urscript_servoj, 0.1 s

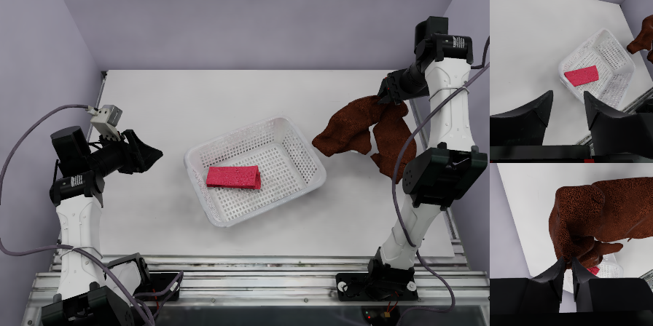R joints -8 114 128 -84 -1 72, 429 -329 255, 34 -4 -94, -93 -18 -32, 10. L joints 19 54 47 -28 48 0, 280 268 235, 76 -53 -39, -35 -83 44, 45. Camera -166 32 953, 50 0 -87, 0 -100 0
servoj([-0.1475, 1.9870, 2.2354, -1.4618, -0.0103, 1.2568]) # right
rq_move(223) # right
servoj([0.3236, 0.9512, 0.8177, -0.4803, 0.8311, -0.0064]) # left
rq_move(118) # left

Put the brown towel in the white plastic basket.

servoj([-0.1048, 1.8213, 2.2187, -1.4833, -0.0448, 1.1772]) # right
rq_move(255) # right
rq_move(115) # left
